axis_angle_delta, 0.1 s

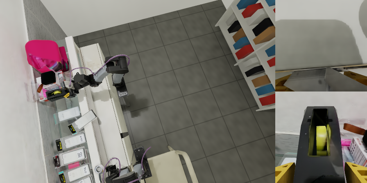R 383 -314 376, 98 9 -17, 10 -99 2, 58. L 278 311 158, 70 -7 -71, -7 -100 3, 44. Camera -32 80 1418, -7 -23 -97, -96 29 0

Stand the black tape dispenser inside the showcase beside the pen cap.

right position: -4.3 -0.9 -3.3; rotation: 0.03 0.60 0.80 11.1; gripper: 1.6
left position: 0.2 0.6 0.4; rotation: 0.60 -0.14 0.79 2.5; gripper: 4.1
